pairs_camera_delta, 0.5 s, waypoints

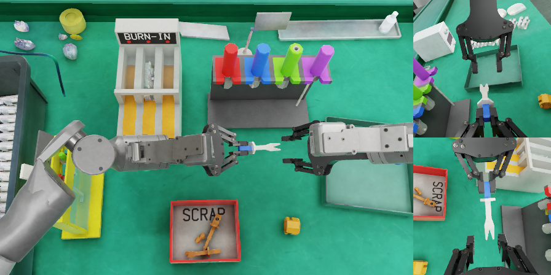R 146 21 622, -70 8 71, -4 -100 7, 31. L 64 20 631, 93 -3 36, 6 100 -7, 9. Camera 838, 2 -38 -93

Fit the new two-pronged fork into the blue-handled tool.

R: position x=+0 y=+0 z=+0 rotation rx=-0.1 ry=-0.1 rz=+0.1 grip=-1 | L: position x=+20 y=+6 z=+5 rotation rx=+0.4 ry=+2.2 rz=+1.3 grip=-9
